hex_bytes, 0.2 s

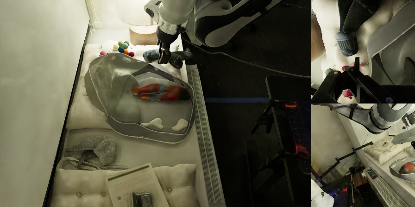R 17 565 682, -17 94 30, 4 31 -95, 72. Camera 744, 0 78 62, 100 0 0

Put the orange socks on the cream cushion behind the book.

86E93579E80F7E484B2CA
